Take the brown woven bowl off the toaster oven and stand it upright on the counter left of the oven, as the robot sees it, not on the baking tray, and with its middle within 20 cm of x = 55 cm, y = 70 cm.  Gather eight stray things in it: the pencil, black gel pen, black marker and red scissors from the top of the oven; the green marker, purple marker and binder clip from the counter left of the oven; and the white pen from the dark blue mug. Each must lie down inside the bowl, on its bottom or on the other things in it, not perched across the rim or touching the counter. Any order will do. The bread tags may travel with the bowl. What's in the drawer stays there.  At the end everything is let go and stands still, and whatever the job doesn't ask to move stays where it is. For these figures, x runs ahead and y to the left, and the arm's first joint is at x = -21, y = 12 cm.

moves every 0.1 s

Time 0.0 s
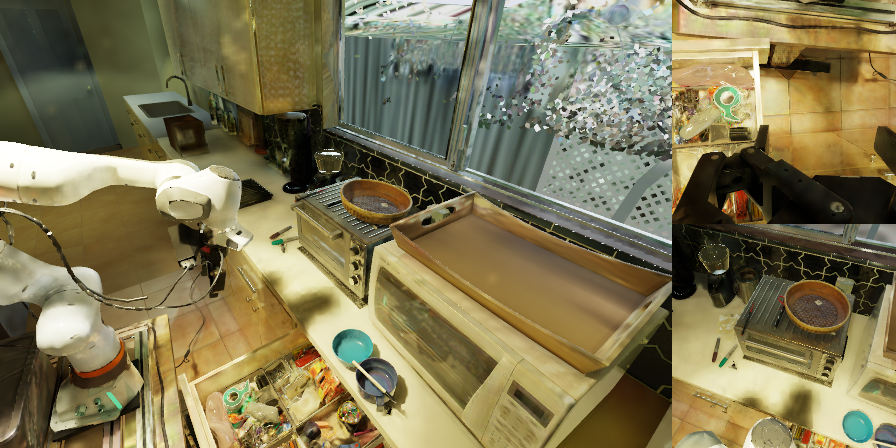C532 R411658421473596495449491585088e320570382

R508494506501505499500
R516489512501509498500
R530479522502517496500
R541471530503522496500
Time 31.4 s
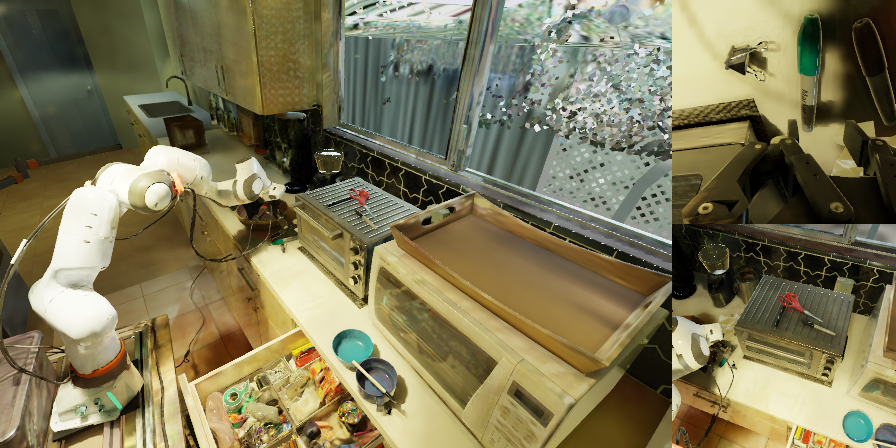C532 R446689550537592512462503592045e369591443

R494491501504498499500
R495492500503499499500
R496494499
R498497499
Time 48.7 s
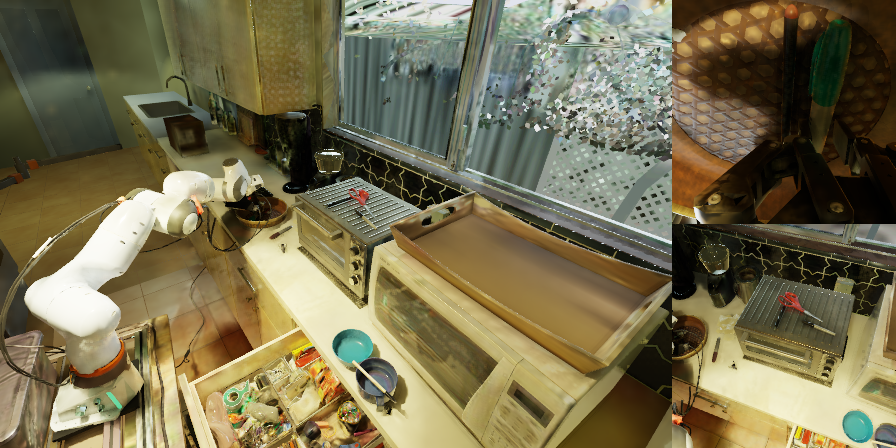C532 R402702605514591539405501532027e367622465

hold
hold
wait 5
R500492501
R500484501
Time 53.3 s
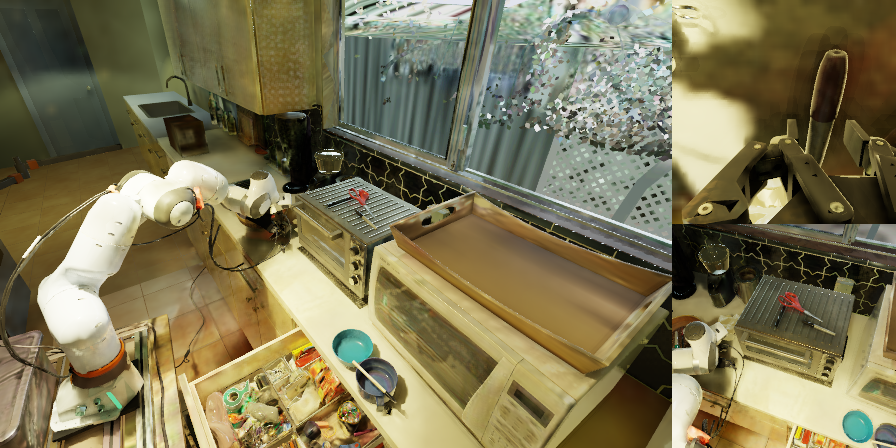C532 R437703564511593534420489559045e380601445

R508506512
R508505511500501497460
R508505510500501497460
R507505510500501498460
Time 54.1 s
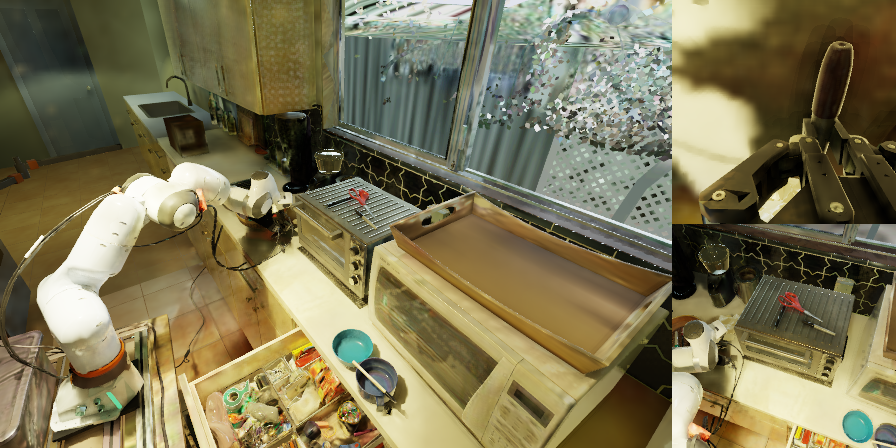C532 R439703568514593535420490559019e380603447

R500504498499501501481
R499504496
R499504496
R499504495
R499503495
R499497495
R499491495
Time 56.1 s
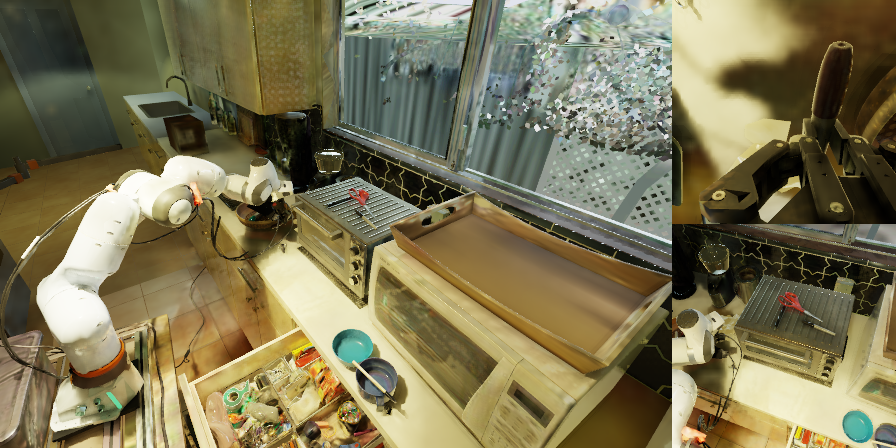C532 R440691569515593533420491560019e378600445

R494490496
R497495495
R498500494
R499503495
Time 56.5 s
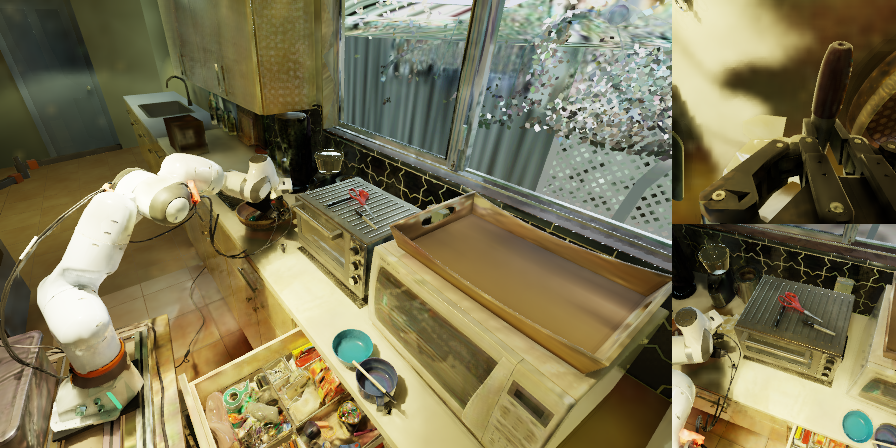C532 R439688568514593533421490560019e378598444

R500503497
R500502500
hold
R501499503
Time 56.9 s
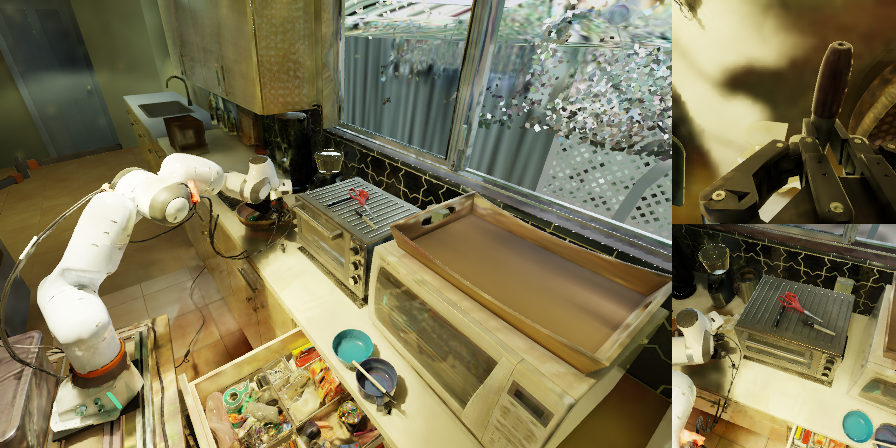C532 R439689567513594533420490560019e378598444

R501499503
R501499503
R501499502
hold
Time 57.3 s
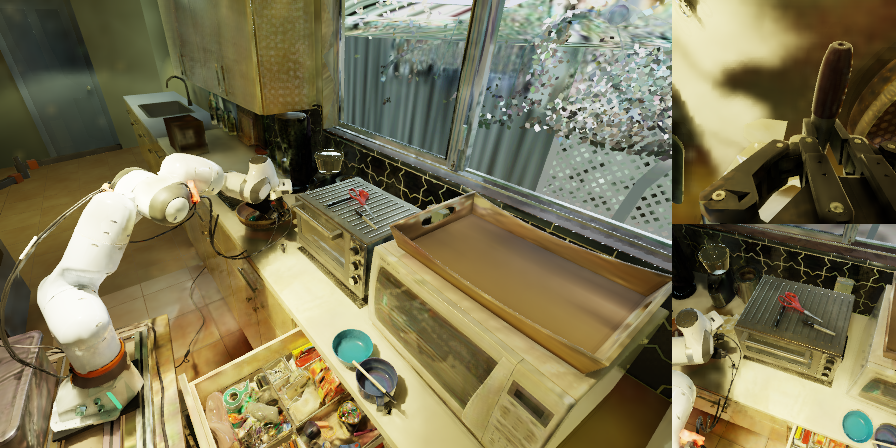C532 R439689567513593533420490559019e378598444

hold
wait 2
R495496505500499499490
R490491510500498499490
R479481520499495498490
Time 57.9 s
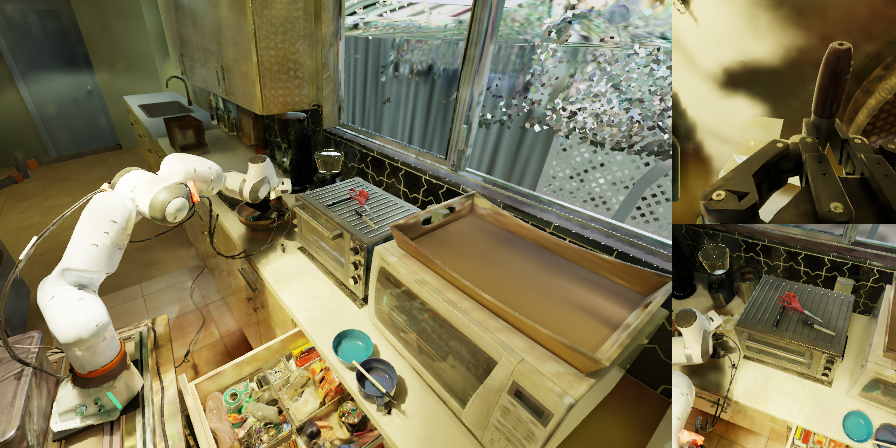C532 R437688568513593534419490558019e377598444

R470473528498494498490
R456474541497491497490
R446480551496489496490
R439490559496487494490
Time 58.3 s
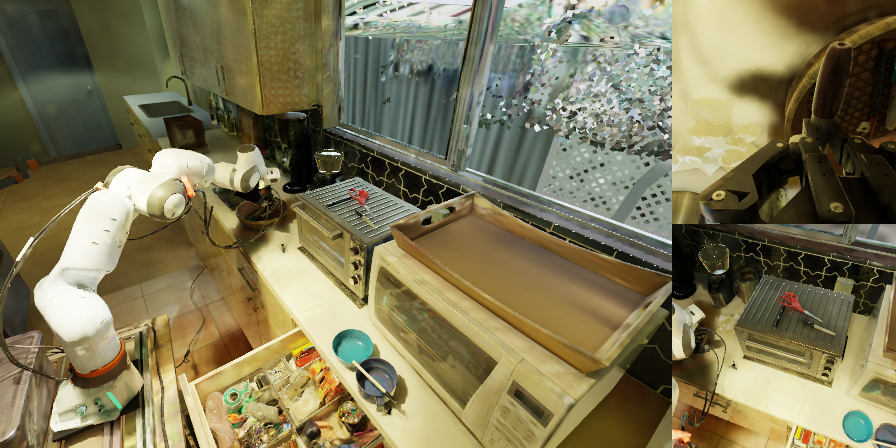C532 R422680579511593535414491550019e372598448

R438500566496487494490
R440509569496488494490
R443513571496488494490
R458527562497491494490
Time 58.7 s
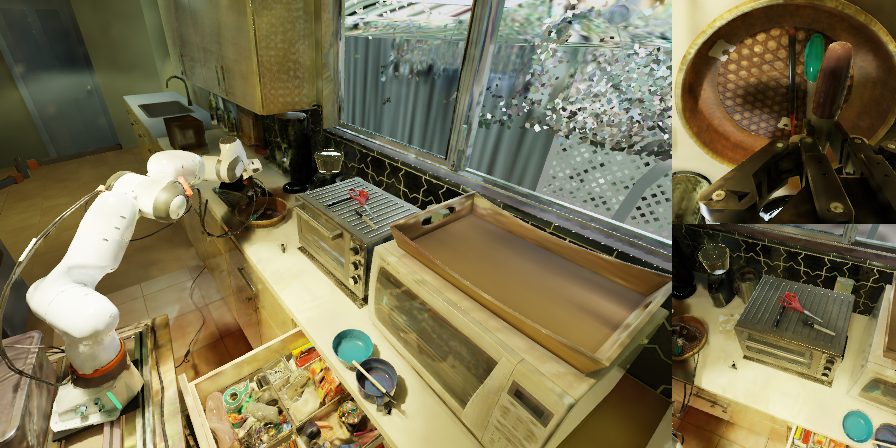C532 R399679596509593534407496536019e366606458

R471540552497494494490
R492551535498497495490
R506556522498500496490
R513548513499501496490
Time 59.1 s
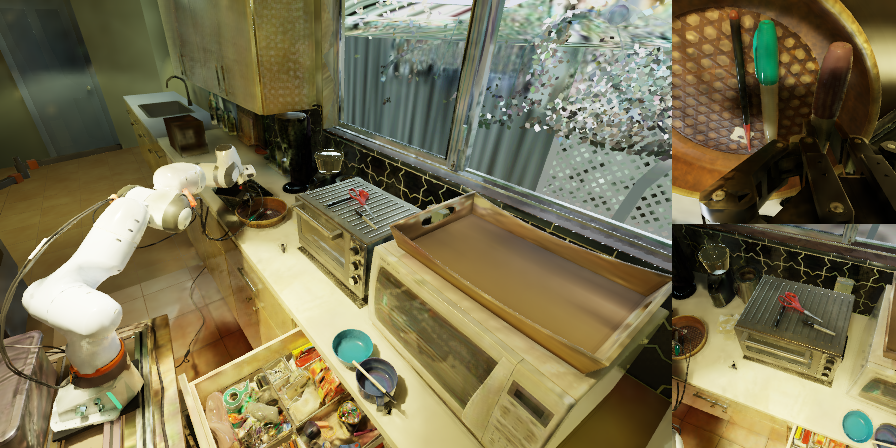C532 R391693605508594533405497531019e363620466

R515537510500501496490
R512525509501501495490
R509518508501501495490
R508511507500501495490
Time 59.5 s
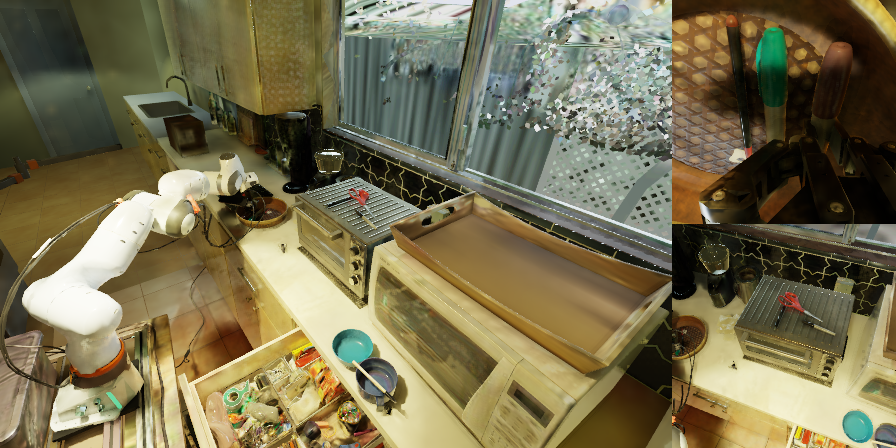C532 R393700606508594533405497531019e363625468

R507507506500501496490
R507505506500501496514
R507505506500501496510
R507505506500501496510
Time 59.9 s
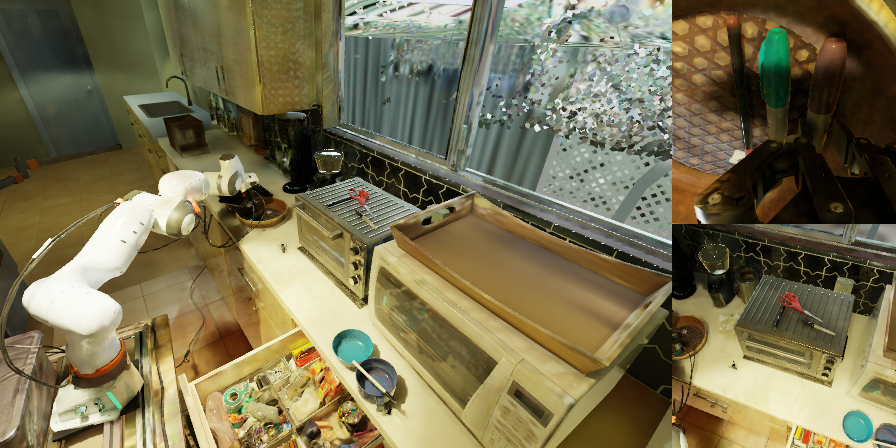C532 R393701606509594533405498531028e363625468

R507505506500501496500
R506504505500501496500
R504501505
R503498504
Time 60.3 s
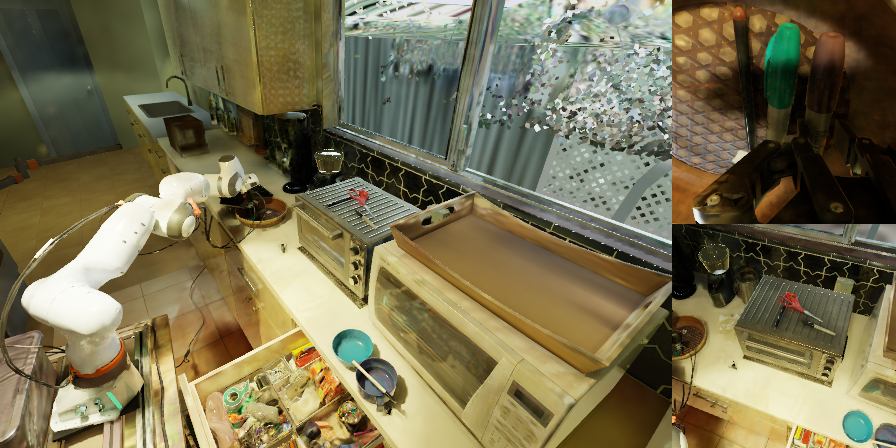C532 R394703607512594533405501531029e363628469

R502497502
R501497500
R501497498
R500498497
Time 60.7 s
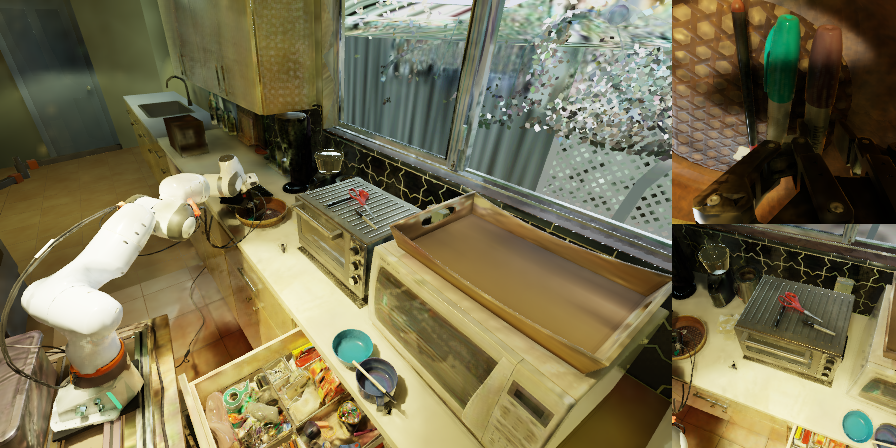C532 R394702608512593533405501532029e362629469

R500499497
R500499497
R500499498
R500499498
R500499498
R500499498
R500499498
R500499498
R500499498
R500499498
R500499498
R500500498
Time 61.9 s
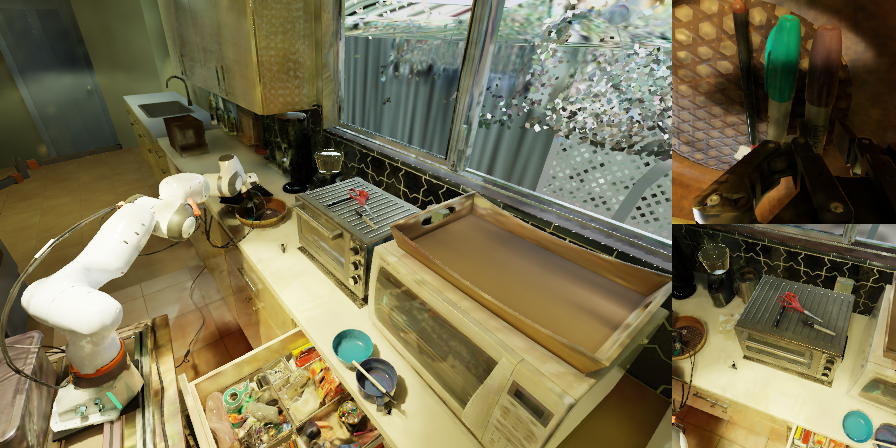C532 R395702608512594533405501532029e362629469

R500500498
R500501498
R500501498
hold
hold
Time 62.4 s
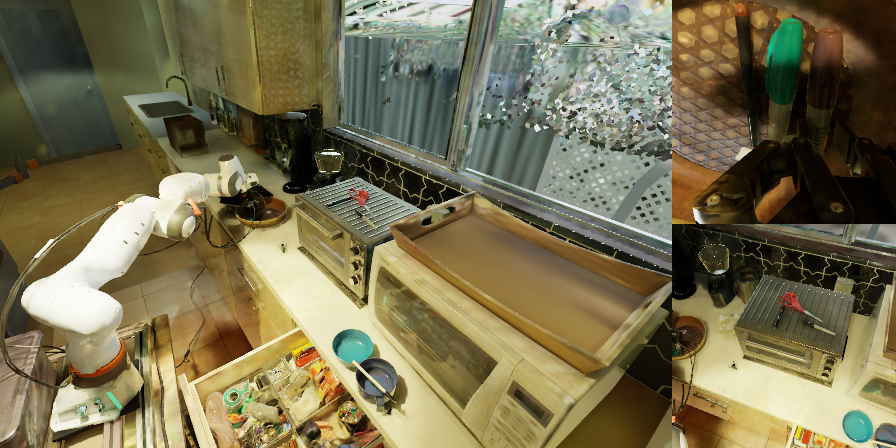C532 R395702607512594533405501532029e363629469

hold
hold
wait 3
R499491501
R499483501
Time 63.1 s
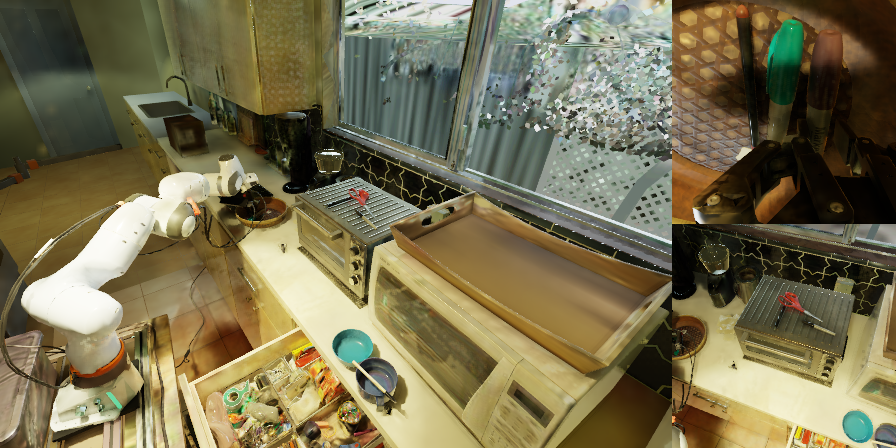C532 R395701607513594533405502532029e362627469

R500466500
R500454499
R508446483499506501535
R517444469498513501535
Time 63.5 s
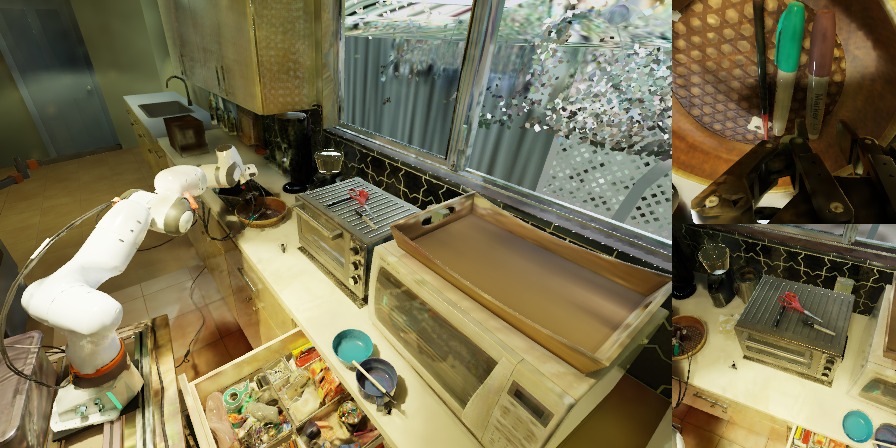C532 R396688606514593533406502535036e362621466

R529458447497522502532
R538472428495528502523
R542485416494531502514
R542491411495533502505
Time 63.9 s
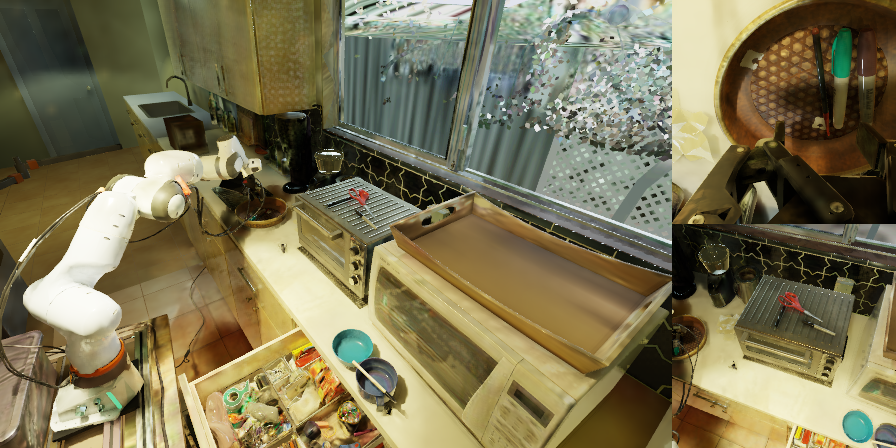C532 R410679589522594525419504558064e364605458

R539496410496533501500
R537499412497534501500
R536503415498533500500
R536507419498533500500
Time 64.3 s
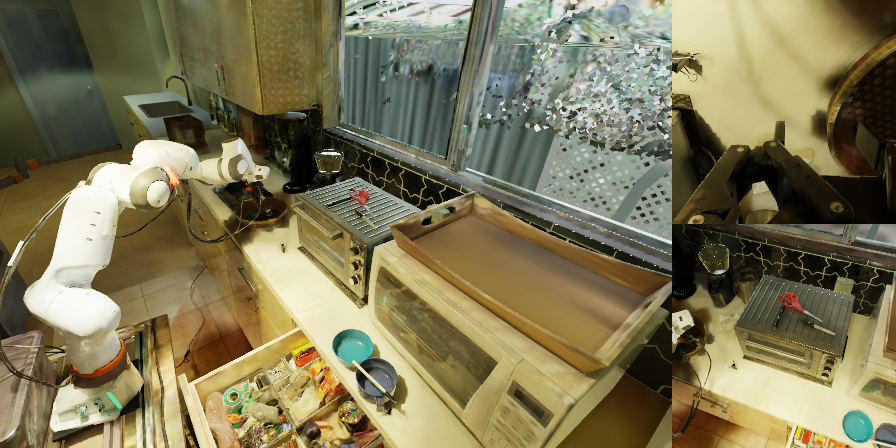C532 R425678562528596510444508582064e363592446

R535510425498531499500
R534512430499530499500
R528511443499525499500
R523509453500522499500
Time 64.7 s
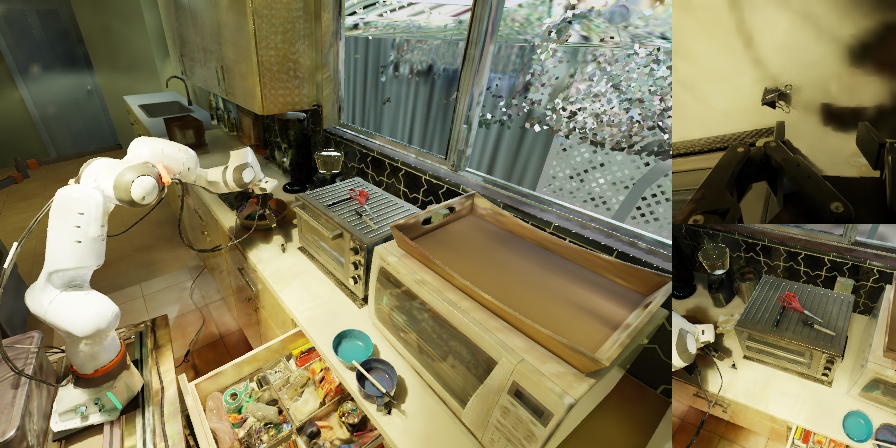C532 R437683539529596497472511595064e363586439

R516506469500516499500
R510503481501511499500
R504500494501506499500
R500498503501503499500
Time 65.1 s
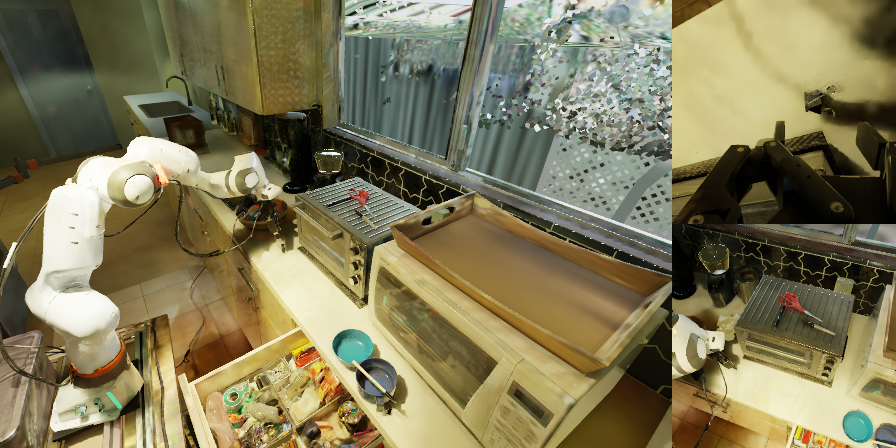C532 R441685530529596493484512598064e363584437

R499496508
R499496510
R499496511
R499496511
R499497511
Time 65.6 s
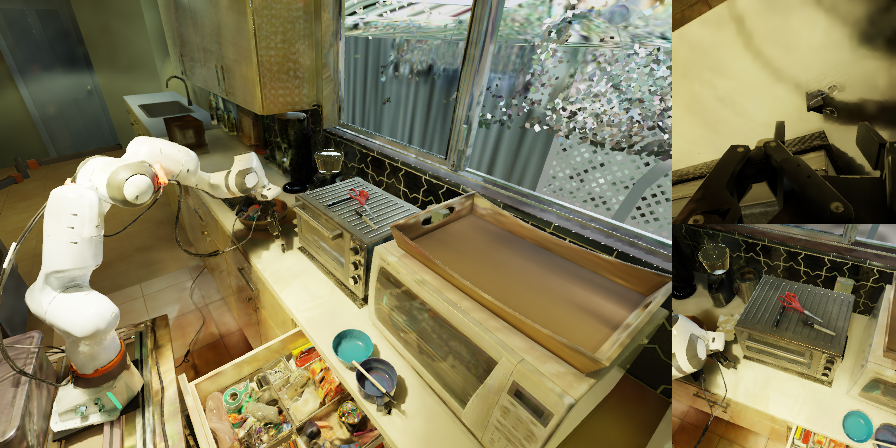C532 R441684530529595493485512598064e363584436

R499497510
R500498509
R501499506
R502501504
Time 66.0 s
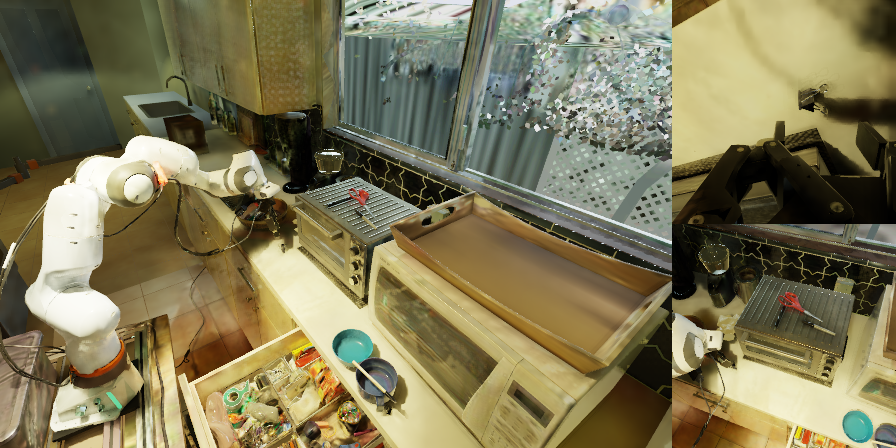C532 R440683532530595494484511598064e363584437

R502502502
R502503501
R502503501
R502503501
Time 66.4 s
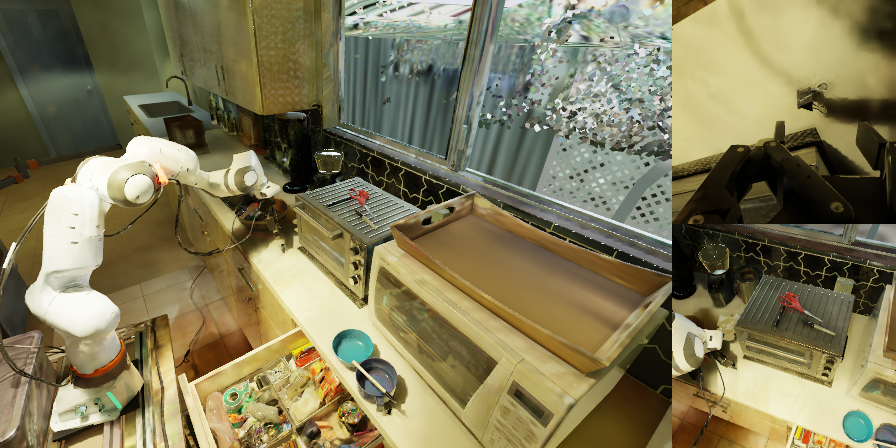C532 R440683532530595494484511598064e363584437

R502502500
hold
hold
hold
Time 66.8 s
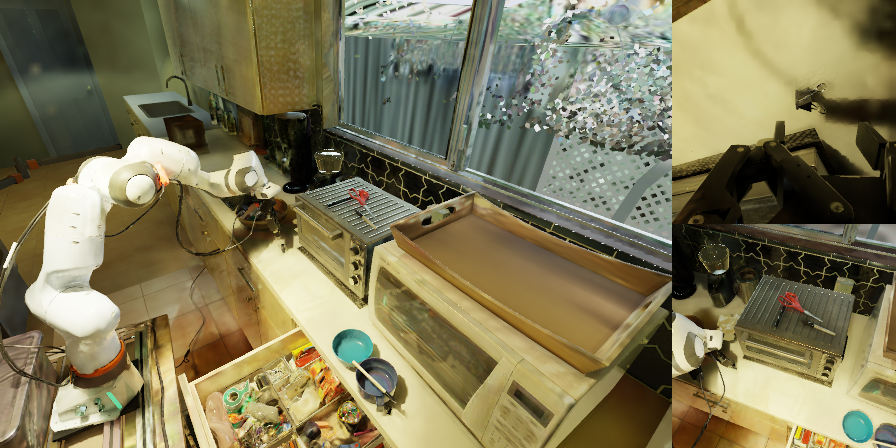C532 R441684532530595494484511598064e363585438

R500499498
R500499498
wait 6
R501506499
R502512499500499500500
R504524499500498500500
R506535499500497500500
R507539500501497500500
R507540500502497500500
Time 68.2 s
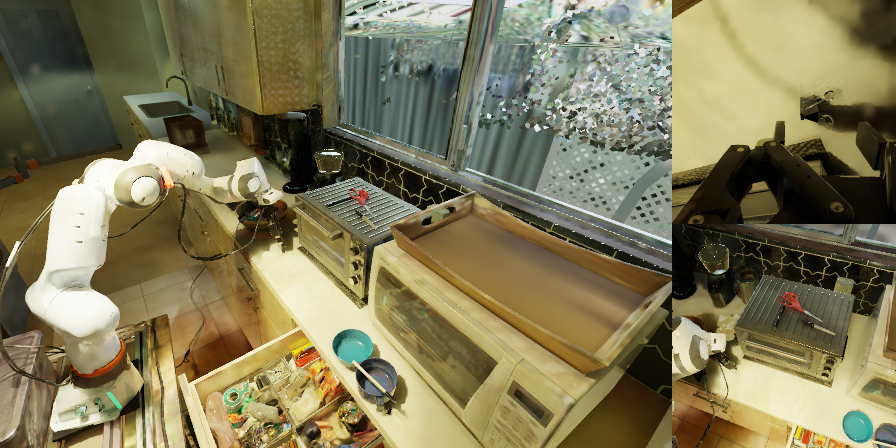C532 R442692531529595492484513598064e365587440

R507535499502497500500
R506530499502497499500
R505524499502497499500
R504520500502498499500
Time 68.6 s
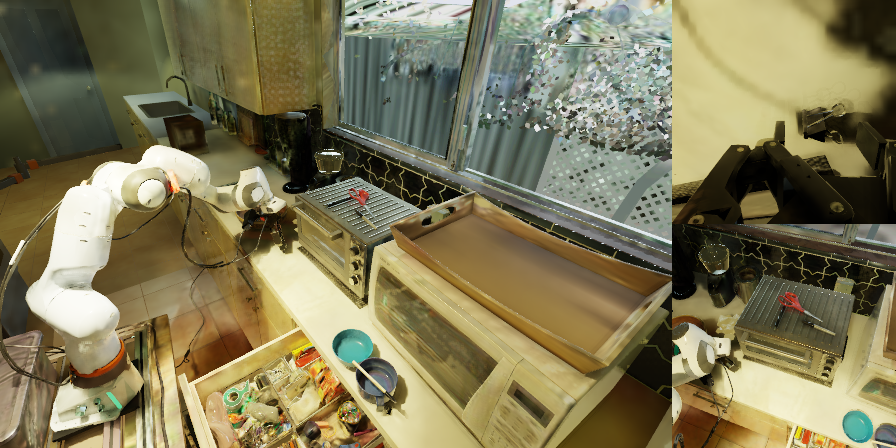C532 R444700531530595493483513598064e367590442

R502514500
R501509500
R500506501502498500460
R499504501502498500460
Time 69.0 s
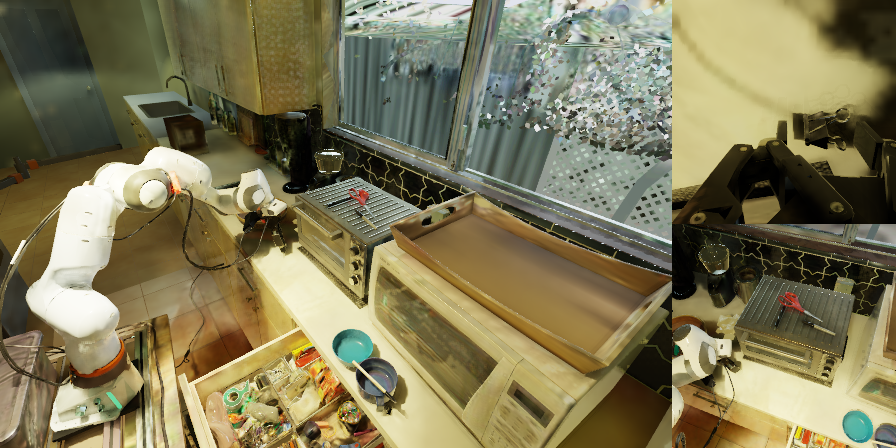C532 R445701530530595493483513598056e367590443

R499504501502498500460
R499504501502498500460
R499504500502498500460
R499503499501499500468
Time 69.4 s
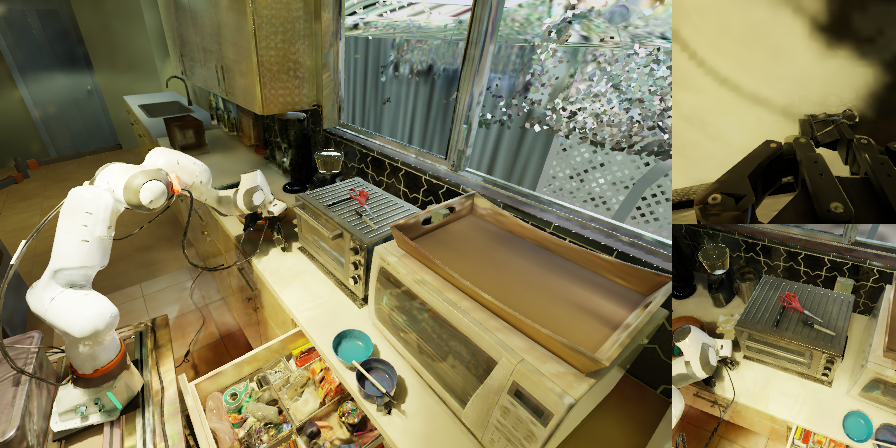C532 R445702531530595494482511598027e368590443

R499502498500499500474
R498503497500499500474
R498503497500499500474
R498502497
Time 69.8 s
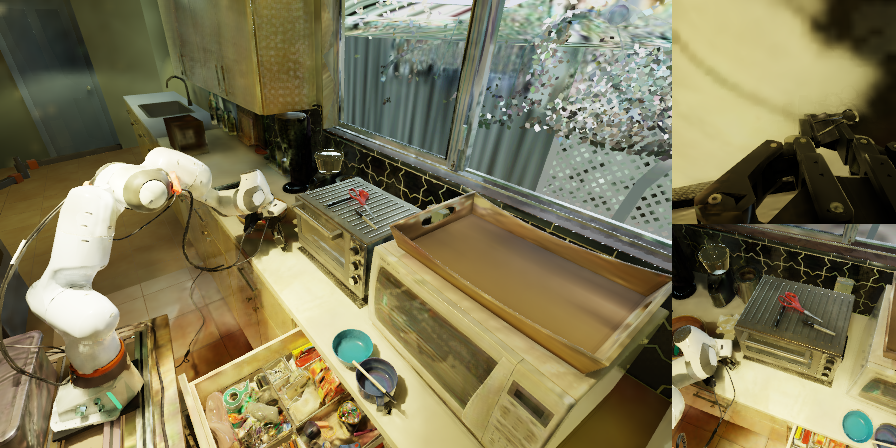C532 R445702532530595495482511598026e368590443

R497503497
R497502497
R497502497
R497493497
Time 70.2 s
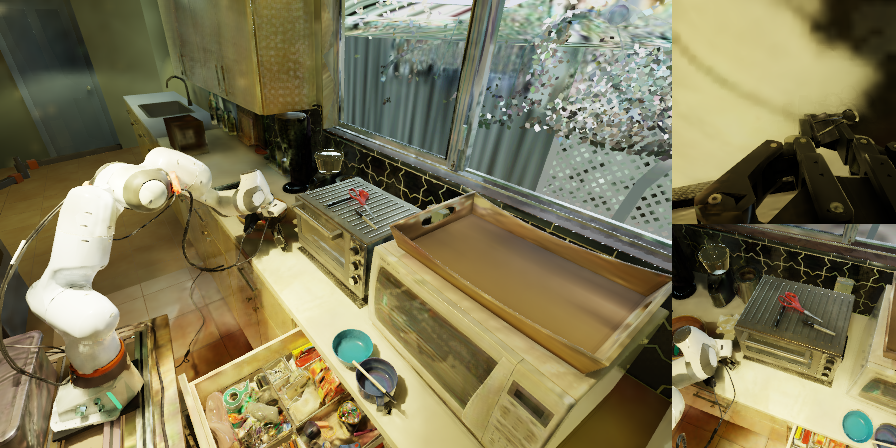C532 R445702532531595495482511598026e367590442

R497484497
R497470497
R498456497
R498453497
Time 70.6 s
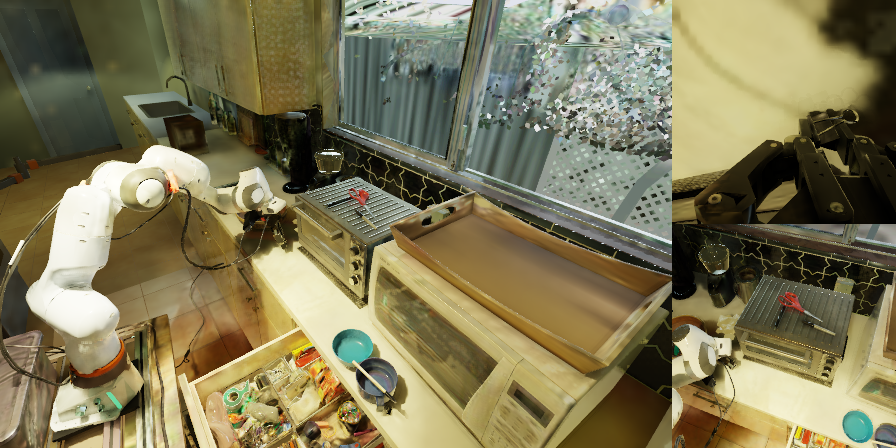C532 R446697531531595496481510598026e367588441

R497455498
R496468499
R495480501
R495489502
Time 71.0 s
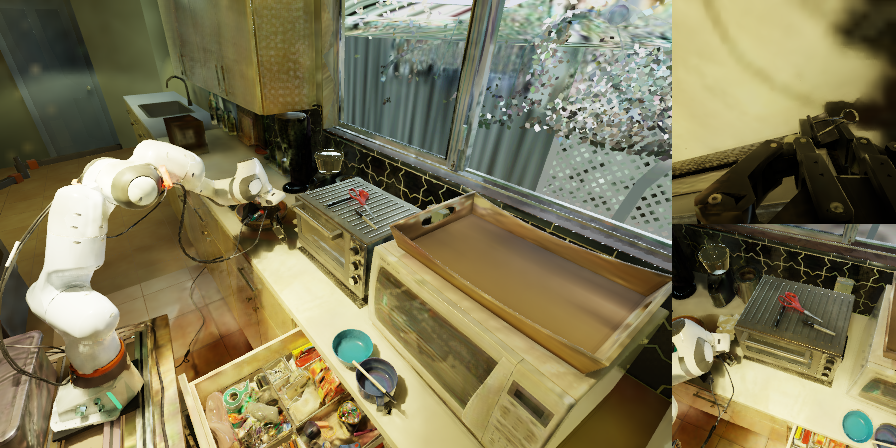C532 R446689530532595496481511598026e365585438

R495493502
R495493502
R496492503
R498492504
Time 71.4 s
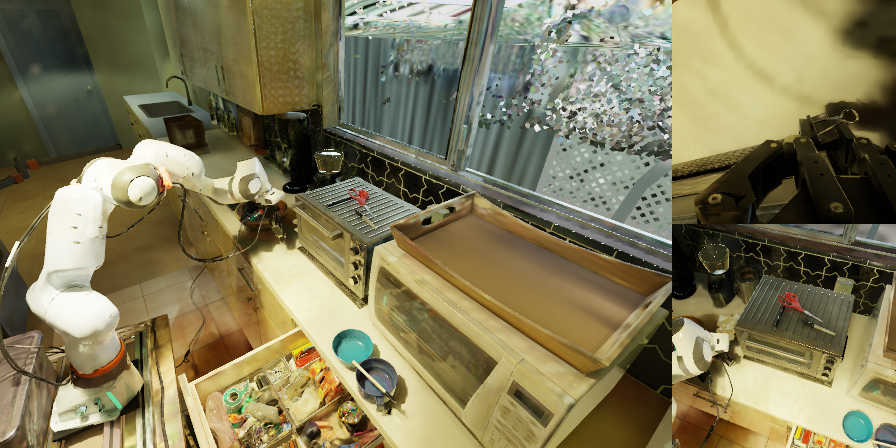C532 R445688530531595495481511598026e365585438

R499494503
R500497502
hold
R501502500
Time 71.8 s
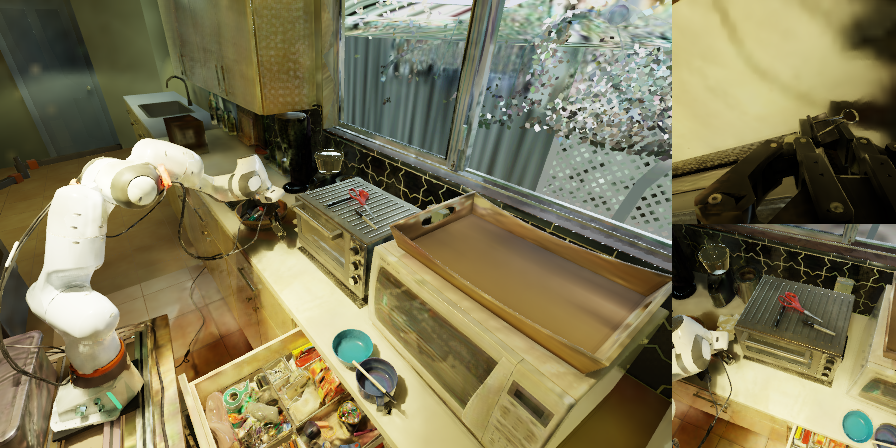C532 R445687531530595495482511598026e365585437

R501502500
R501502500
R501502500
R501502500
R501502500
R501502500
R501502500
R501502500
R501502500
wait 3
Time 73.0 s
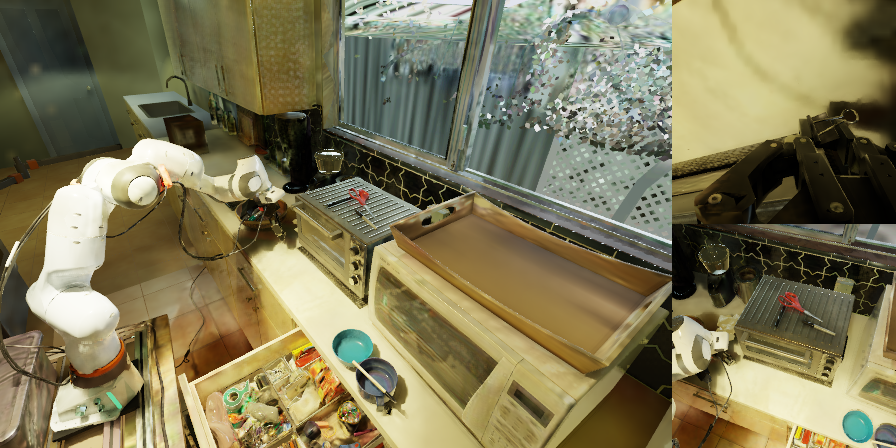C532 R445687530530595495482511598026e365585438

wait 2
R497497508500496500490
R493494515500493500490
R486489529500486500490
R480486540501481500490
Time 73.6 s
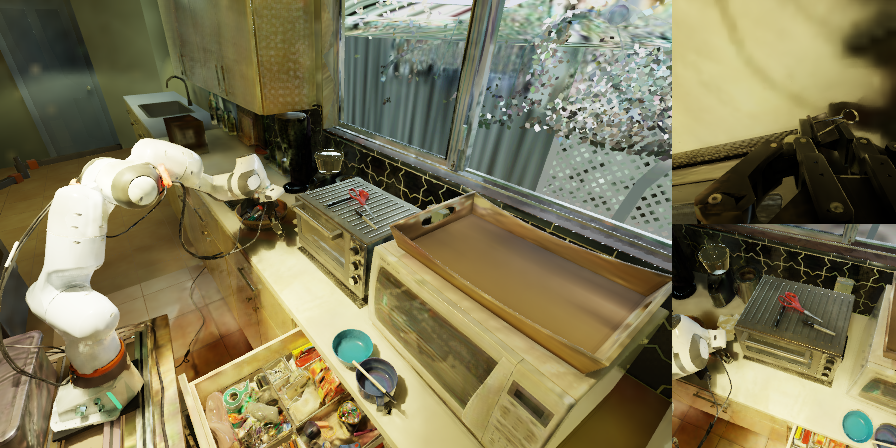C532 R443686534530595497474512596026e364586438

R473482554501474500490
R470480563500469500490
R467482570500466500490
R467486573500464500490
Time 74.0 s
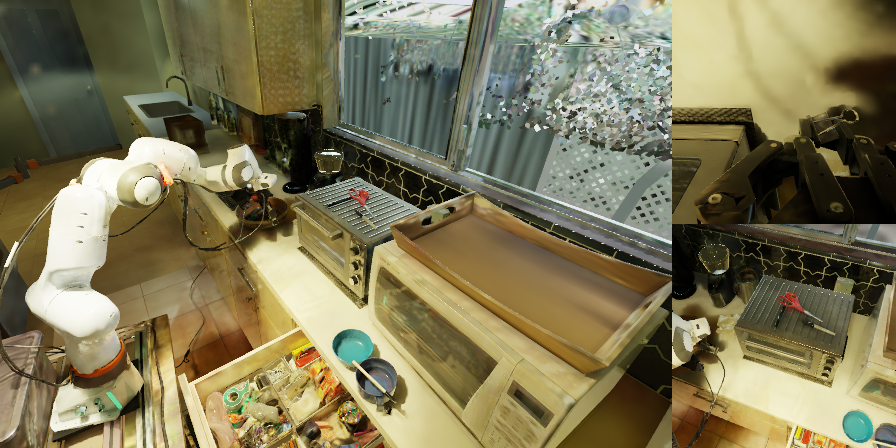C532 R433680551530595507445511583026e364588441

R467493573499463501490
R468499574499463501490
R469506574499463500490
R469510574499463500490
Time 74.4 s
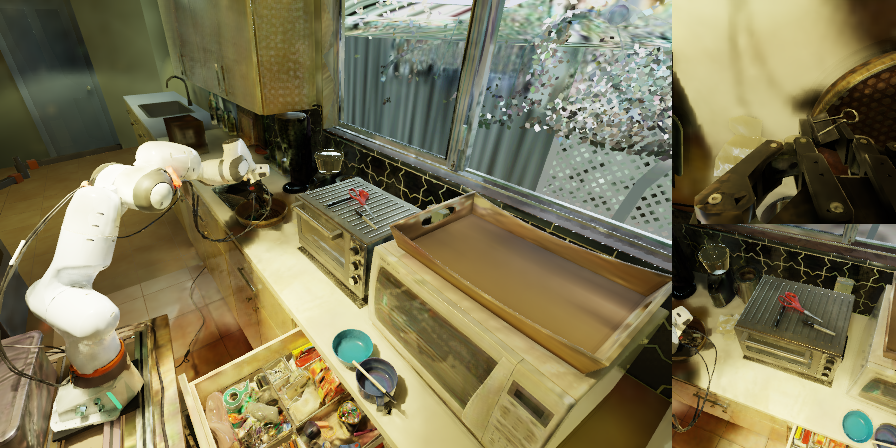C532 R421679571525595518418512556026e365595449

R474523565500469500490
R479534556500474501490
R489543538500484501490
R497547525500491501490
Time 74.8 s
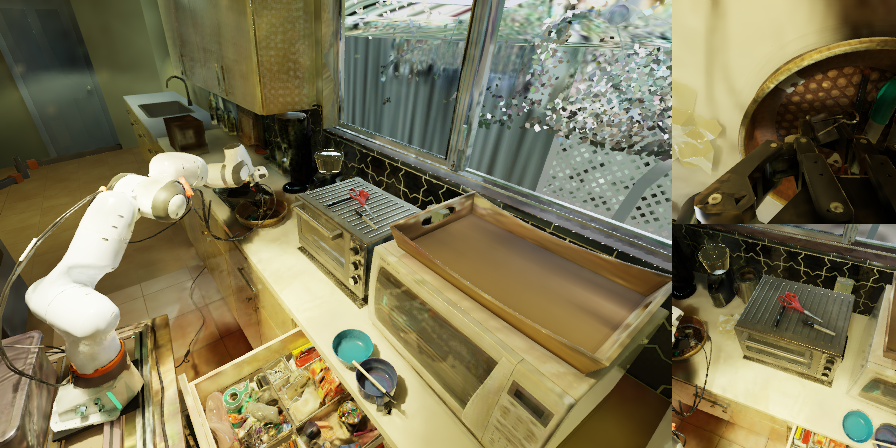C532 R414689584520596521407512534026e367606457

R502539516501496500490
R503529512
R503518510
R503510508
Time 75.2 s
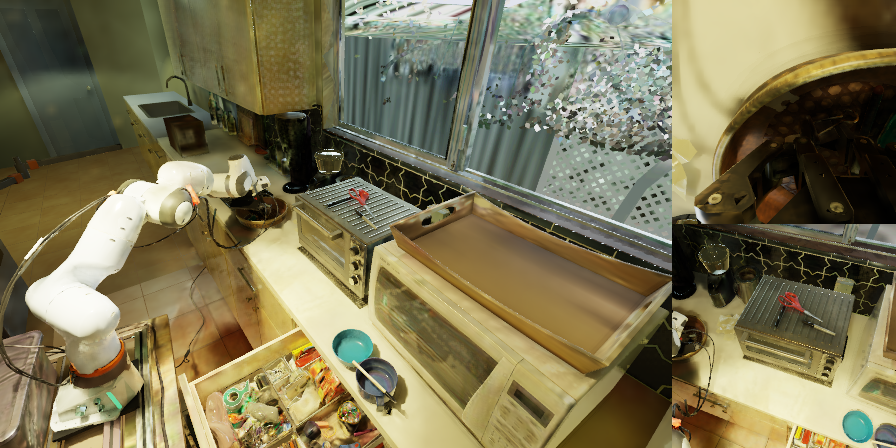C532 R414700586518596521406511532026e368612460

R504503507
R504501506
R504501506502500499515
R504501506502500499515
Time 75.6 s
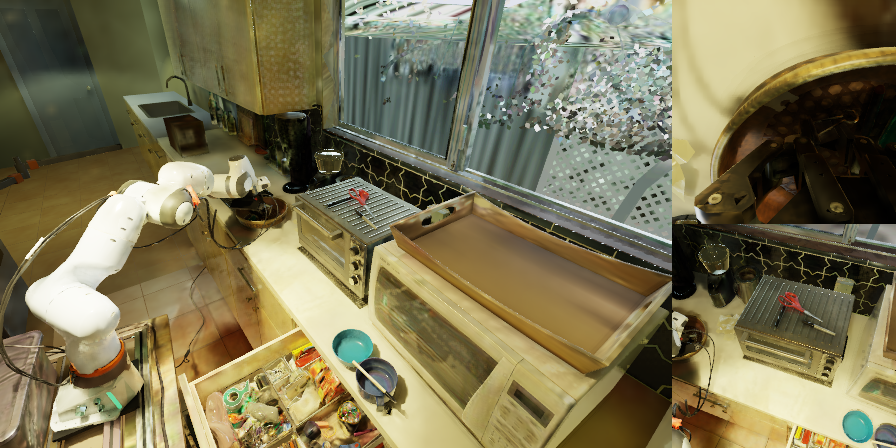C532 R414700587518596522406511532029e368612460

R503501505502500499515
R503500505502500499508
R503499504
R503498503
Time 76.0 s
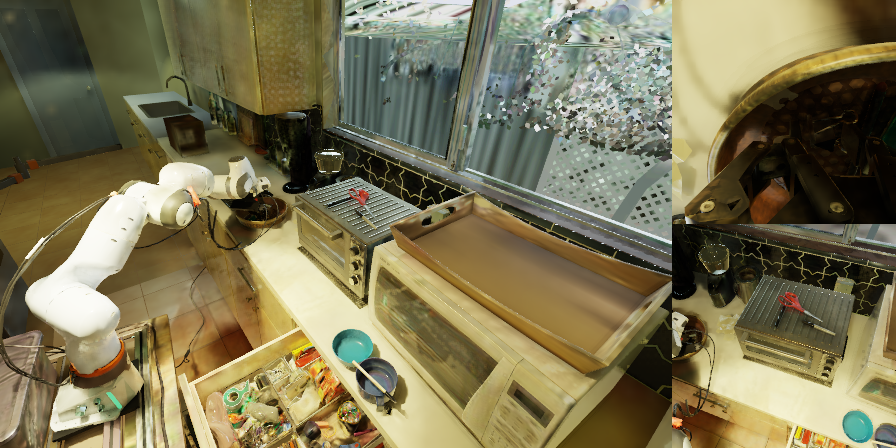C532 R414701588518596523406510532041e368613461

R503498502
R502499501
hold
hold
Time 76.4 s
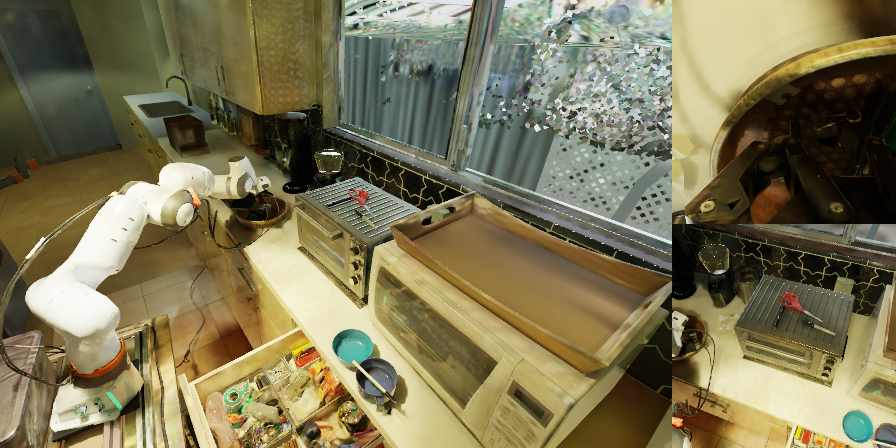C532 R414700588519595524406511532041e369613461

hold
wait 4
R500491499
R500483499
R500465498
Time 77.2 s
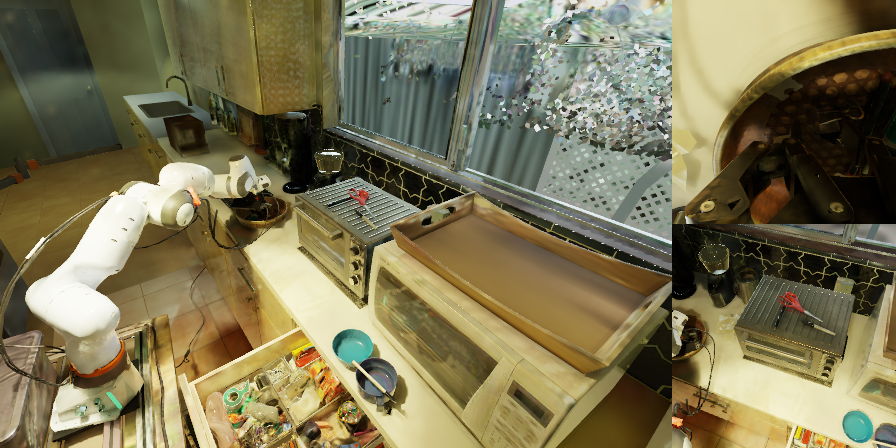C532 R415699589520595525406511532041e369613460

R499451494
R505448470498506501495
R511450448498512501495
R519466422498518502500
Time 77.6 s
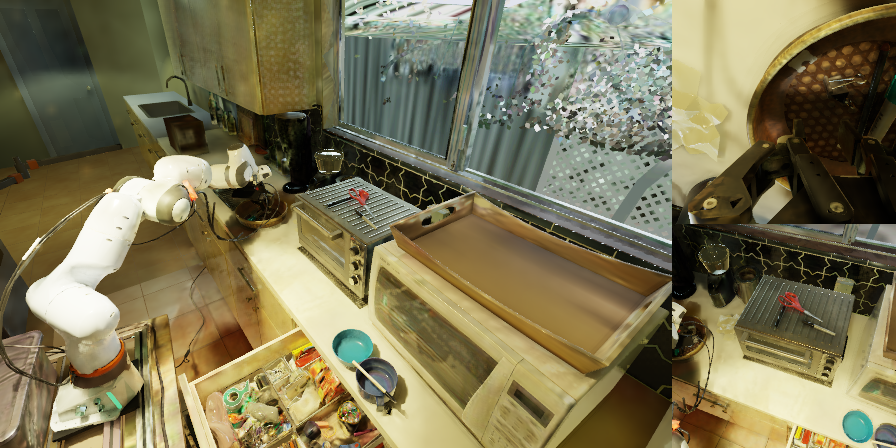C532 R420685586522594525408512538036e368607457

R522481402498523503500
R523491391498525503500
R521496386499526503500
R518497385500526503500
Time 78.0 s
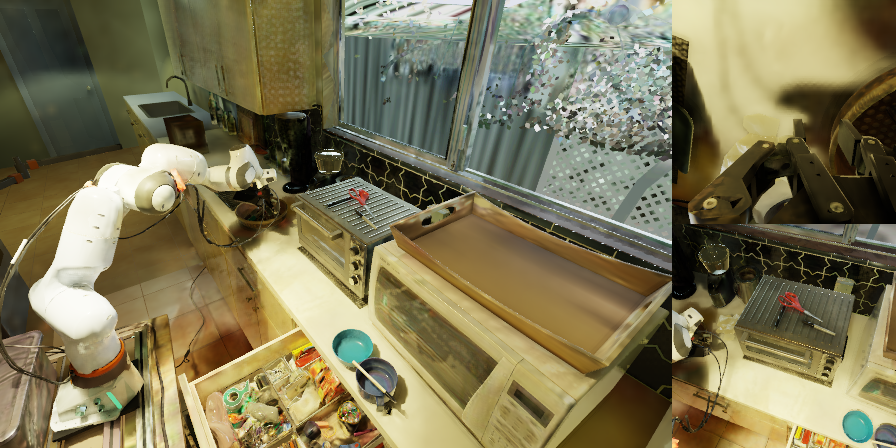C532 R432682562527594519420512558036e367592444

R516496386501526503500
R515495387502526503500
R514495388502526503500
R514495390503526503500
